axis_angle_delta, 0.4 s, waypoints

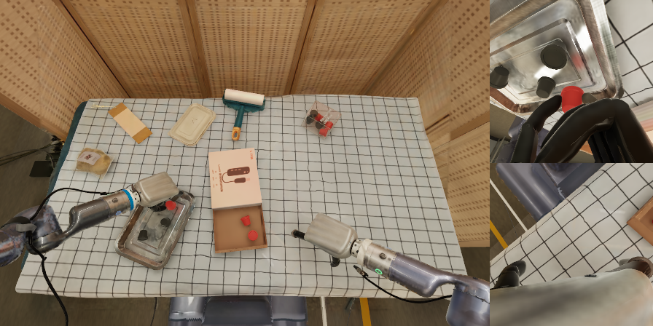R 279 -212 101, -34 12 -93, 61 78 -12, 106, tips -3 66 143, -4 161 140, -23 81 103, -33 82 79, -50 83 72. L 399 222 53, -40 -22 -89, 70 -70 -14, 25, tips 15 94 115, 38 116 140, 35 78 87, 45 82 70, 57 85 57. Camera 265 -19 748, 37 1 -93, 2 -100 0

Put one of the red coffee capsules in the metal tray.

right position: -0.1 0.0 -0.1; rotation: -0.10 -0.91 0.39 0.9; gripper: 10.6; index: 0.0 0.0 0.0; little: 0.0 0.0 0.0
left position: -0.2 0.0 -2.0; rotation: 0.48 0.84 -0.26 0.9; gripper: 1.1; thumb: 0.0 0.0 0.0; index: 0.0 0.0 0.0
